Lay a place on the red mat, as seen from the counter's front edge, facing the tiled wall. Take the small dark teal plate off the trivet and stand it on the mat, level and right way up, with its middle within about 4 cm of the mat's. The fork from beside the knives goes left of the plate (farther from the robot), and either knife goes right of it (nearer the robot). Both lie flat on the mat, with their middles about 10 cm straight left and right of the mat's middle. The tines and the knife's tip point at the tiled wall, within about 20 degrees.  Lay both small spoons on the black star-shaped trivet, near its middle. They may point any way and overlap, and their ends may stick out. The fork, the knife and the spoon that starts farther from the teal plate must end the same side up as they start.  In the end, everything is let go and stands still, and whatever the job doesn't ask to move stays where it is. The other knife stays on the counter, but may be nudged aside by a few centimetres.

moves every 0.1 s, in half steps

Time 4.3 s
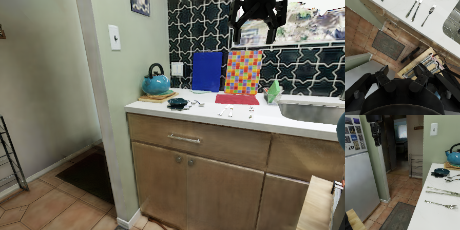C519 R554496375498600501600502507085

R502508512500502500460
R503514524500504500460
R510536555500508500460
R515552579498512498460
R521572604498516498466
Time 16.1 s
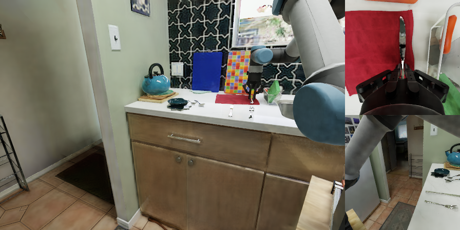C519 R623568511500600501592500462012

R501506496
R501506496
R502506498
R502506498
R502504498
hold
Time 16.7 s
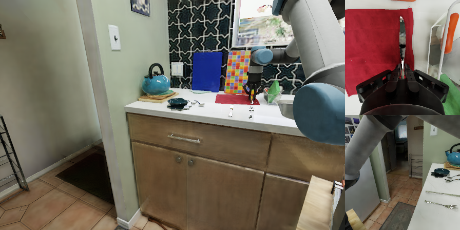C519 R623569510500600500592500462012

hold
hold
R500500500498500500514
R500500500498500500510
R500500500500500500510
hold
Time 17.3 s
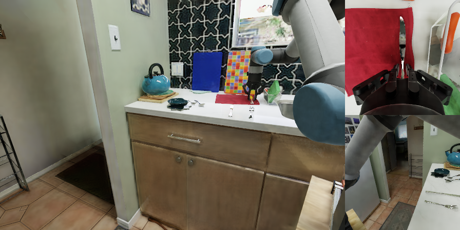C519 R623569510500600500592500462022

hold
hold
hold
hold
R500482502
R500466502
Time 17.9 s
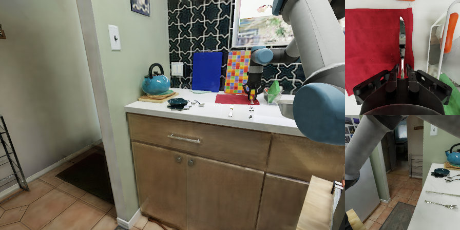C519 R623568510500600500592500462022

R494438487
R488422473
R470438434500502500500
R454468402500504500500
R439492371500506500500
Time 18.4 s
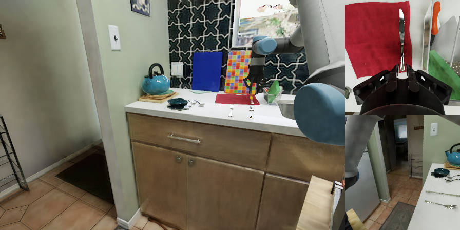C519 R619557500500600499592500461022

R434496366502506500500
R431500360500506500500
R431502360500506500500
R436502366500506500500
R439502373502506500500
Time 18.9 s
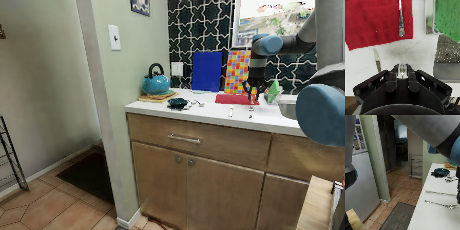C519 R603558465500600499590500456022

R451500398
R458500415500504500500
R472500445
R480500462
R492500485
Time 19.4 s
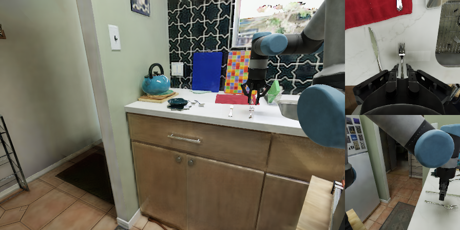C519 R596558450500600499589500454022

R495500493
hold
hold
hold
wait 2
R498516500
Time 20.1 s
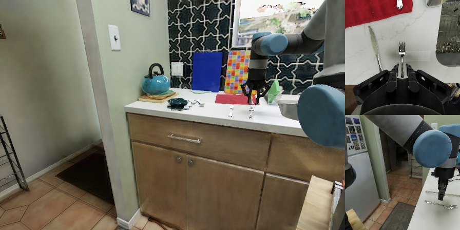C519 R596558450500600500589500454022

R496532501500498500500
R496550499
R498558498
R500548498
R500534500
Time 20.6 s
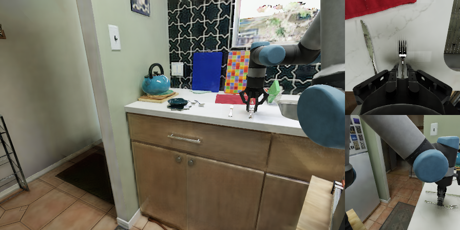C519 R595567450500600500589500454022

R500516498
R500510498
R500504498
hold
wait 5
R500500500500500500478
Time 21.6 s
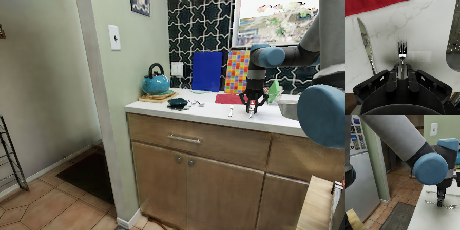C519 R595569449500600500589500454021

R500500500500500500478
R500500500500500500479
R500500500500500500493
R500500500500500500494
R500500500500500500494
R500482500500500500494
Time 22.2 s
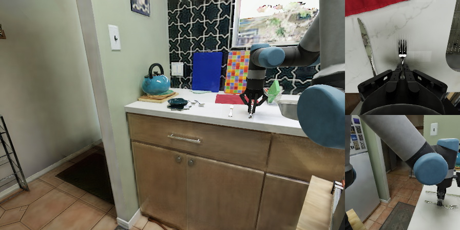C519 R595569449500600499589500454006

R500466500
R497444519
R493436537
R494452543
R495474535
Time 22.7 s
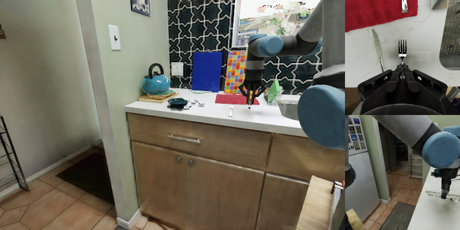C519 R594559455500600499589500454006

R497492519
R497494508
hold
hold
R498498516
R495498533502498500494
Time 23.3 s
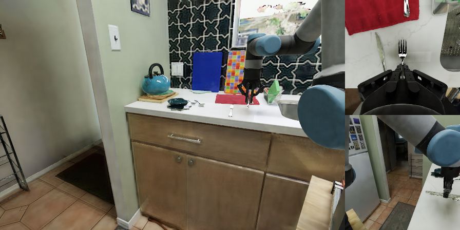C519 R594558458500600500589500454006

R486498573
R480500602500496500494
R475500635
R474502645500496500494
R473502653500496500494
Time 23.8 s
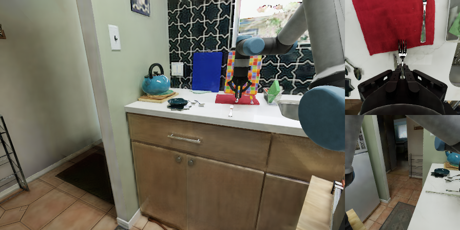C519 R589557485500600500590500457006

R473502651500494500494
R471502652
R471504652500496498494
R473504647498496498494
R474506641498494500494
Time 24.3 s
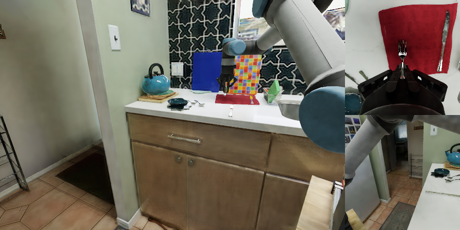C519 R583557520500600500592500460006

R478522612
R482540589
R491554548
R495556523
R500544502
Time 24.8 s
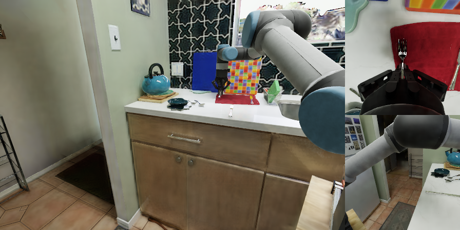C519 R580565535500600500592500461006

R500530500
R500518498
R500512498
R500510498
R502508498
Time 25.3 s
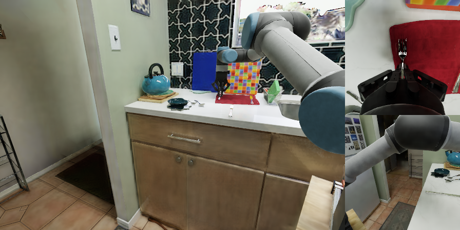C519 R580567535500600500592500461006

R500506500
hold
hold
hold
hold
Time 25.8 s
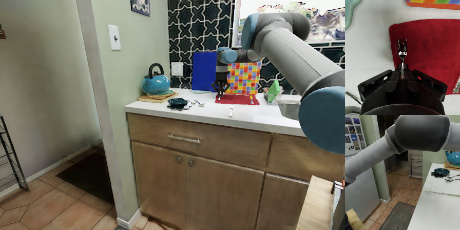C519 R580568535500600500592500461006

R502498500500500500516
R502498500500500500516
R500498500500500500516
R500498500502500500507
hold
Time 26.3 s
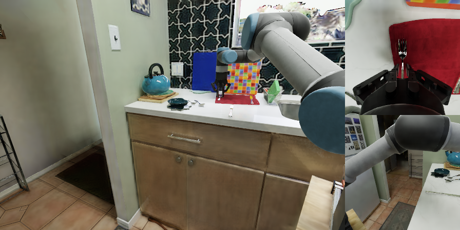C519 R580568534500600500592500461022

hold
R500496502
hold
hold
R500486500
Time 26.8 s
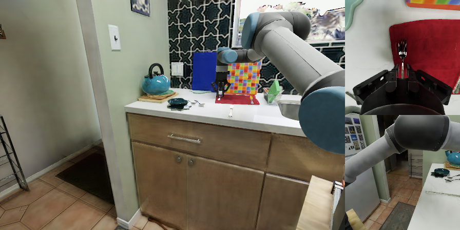C519 R580568535500600500592500461022

R500470500
R491442491
R481422482502502502500
R451434454509516507500
R426458432514530514500
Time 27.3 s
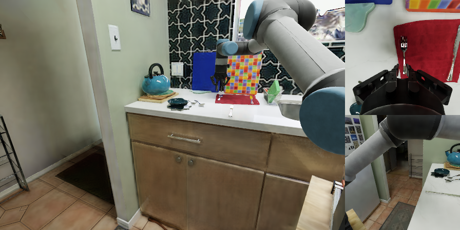C519 R577557531499600502591502459022

R398482408519538518500
R391486404521538519500
R387492399521538519500
R387492399521538519500
R386492397519538520500
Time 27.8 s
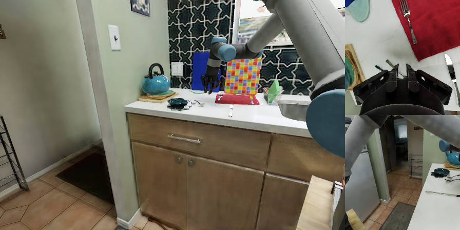C519 R550555507487597521570525433022

R388492397521538519500
R388492397521540519500
R388494397521540519500
R395494404517536518500
R404496411516532516500
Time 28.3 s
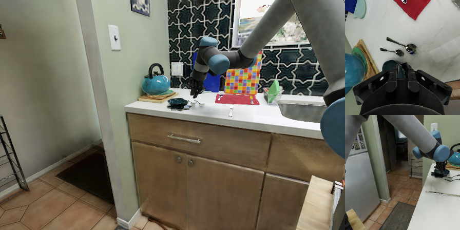C519 R525554484482590541543544421022

R423496428514526512500
R437496438512522510500
R458496460507514507500
R472498472505510505500
R488498488503504504500
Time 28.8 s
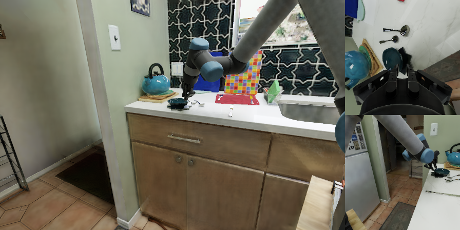C519 R514553474483585550528552420022

R495500493
hold
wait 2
R495508505
R492516511
R485536524
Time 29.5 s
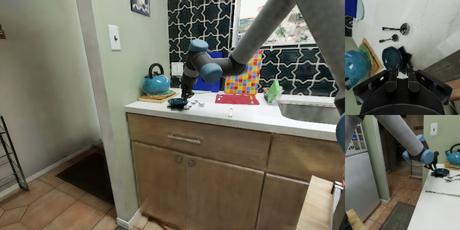C519 R513555474482585550528553420022

R482550531
R484548531
R489538522
R494524515
R495520511
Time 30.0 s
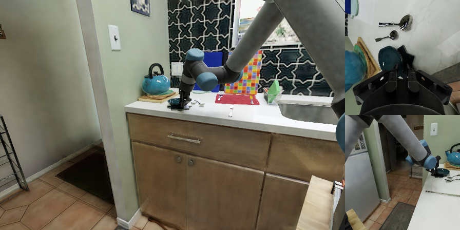C519 R510563479482585550528553420022

R497510507
R499506504
hold
hold
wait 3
R500500500500500500478
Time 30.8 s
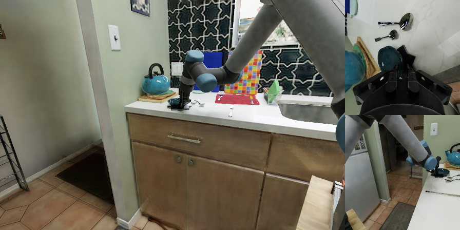C519 R510564480482585550528553420022

R500500500500500500478
R500500500500500500479
R500500500500500500492
R500500500500500500492
R500500500500500500492
R500482500
R500466500
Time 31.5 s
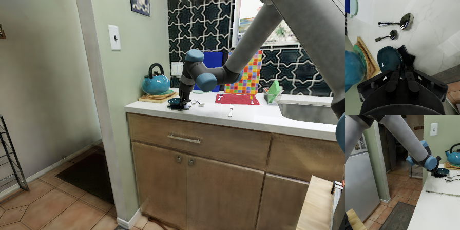C519 R510563480482585550528553420008

R517444506
R534434511
R540448512
R532472510
R517490506
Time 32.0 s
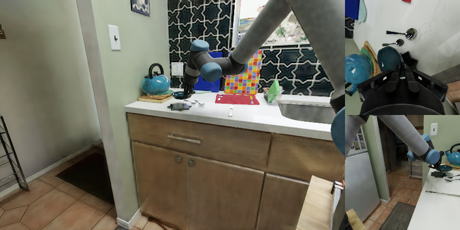C519 R516554482482585550528553420008

R508492501
R502494498
R502494500
R502494500
R502494500
R500496500
hold
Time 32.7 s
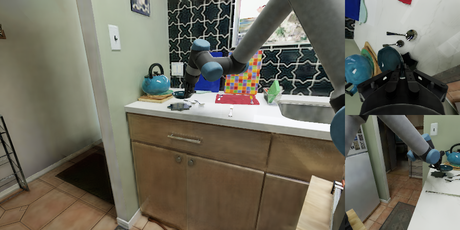C519 R517554482482585550528553420008

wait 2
R515498506
R532500510
R574500522
R604502532
R635502541
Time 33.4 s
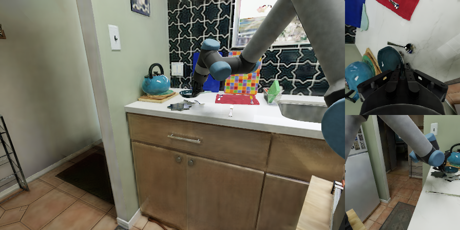C519 R531553487482585550528553420008

R644502544
R652502545
R652502545
R652504545
R650504545
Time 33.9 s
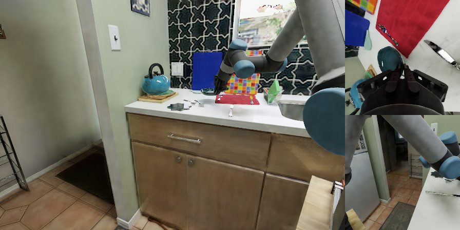C519 R565554497482585550528553420008

R650504545
R650504545
R646506544
R639508543
R612528534
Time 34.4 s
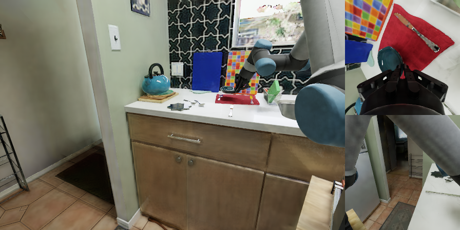C519 R599554507482585550528553420008

R587546526
R544560514
R521558507
R502546502
R500534500
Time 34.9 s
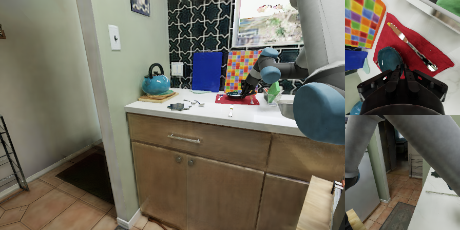C519 R607564510482585550528553420008

R498520498
R498512498
R500508498
R500508498
R498508498
R498508498
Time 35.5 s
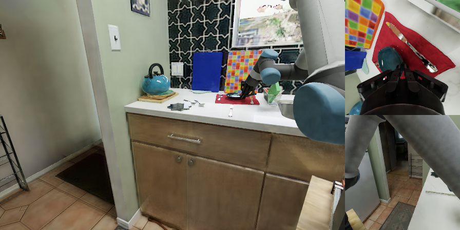C519 R607565510482585550528553420008

R498506498
hold
hold
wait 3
R500500500500500498514
R500500500500500498514
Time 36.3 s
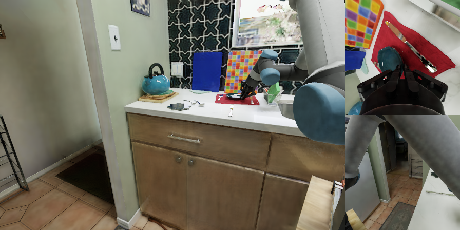C519 R607566510483585550528553420012

R500500500500500500514
R500498500500500500506
hold
hold
hold
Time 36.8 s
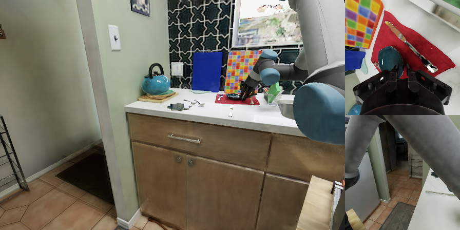C519 R607566510483585550528553420022

hold
R503486493
R506474485
R500452474
R493440465500498500500
R466450473495476493500
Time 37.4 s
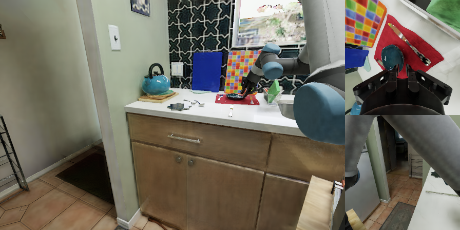C519 R606558505482585549530552420022

R441470482492456483500
R398490496486432474500
R373496500486422470500
R355500505483414468500
R355504505483416468500
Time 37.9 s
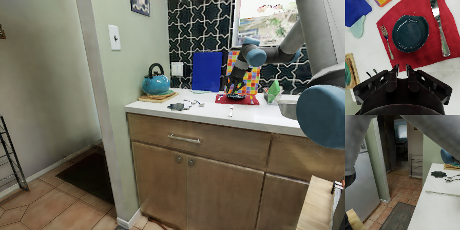C519 R581556504480594527578532446022

R353506505483416468500
R355508505483416468500
R365508503484420470500
R375508504484426472500
R400508504487440478500
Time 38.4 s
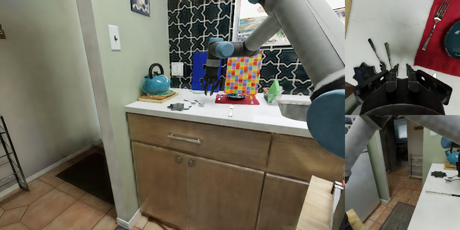C519 R550557505493600505600507502022

R416506504489450481500
R446506502494468489500
R462504501497480492500
R486504500497492496500
R492502501
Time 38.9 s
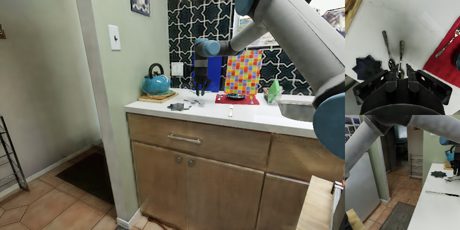C519 R540557505500600500598500522022

hold
hold
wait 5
R495516507
R492532511500496500500
R490550514
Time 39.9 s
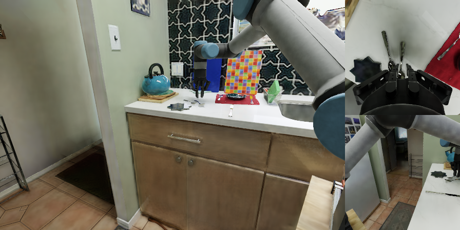C519 R539561506500600500597500523022

R493556509
R497546505
R498530502
R500514500
R500508498
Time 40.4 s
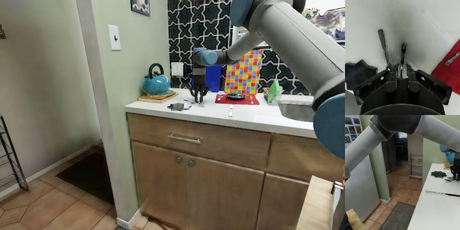C519 R538569507500600500597500524022

hold
hold
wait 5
R500498500500500500478
R500498500500500500478
R500498500500500500479
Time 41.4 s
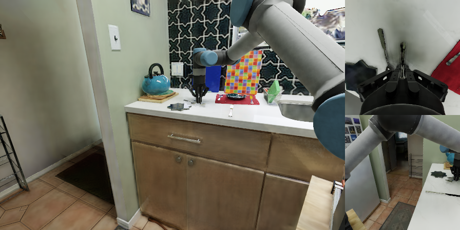C519 R538569507500600500597500524008

R500498502500500500492
R500498500500500500492
R500498500500500500492
R500482500
R500464502
R485444492
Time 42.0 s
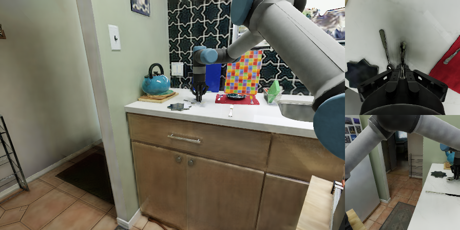C519 R538566507500600499597500524008

R469434484
R465450483
R470472486
R483490494
R492492497
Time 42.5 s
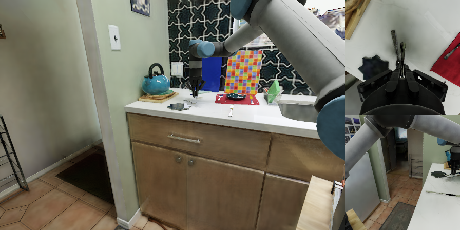C519 R532558504500600499597500524008

R500496500
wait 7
R487498496500504500492
R474498490500508500492
R436494475500516500492
R408494463500524500492
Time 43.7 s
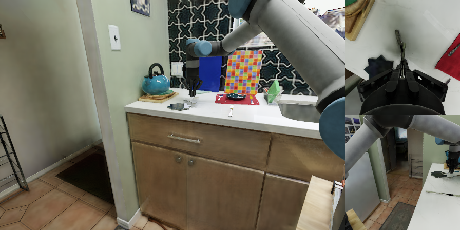C519 R525557501500600500598500517008

R384492454500528500492
R382496452500530500492
R401518460500524500492
R423540469500520500492
R459554484500510500492
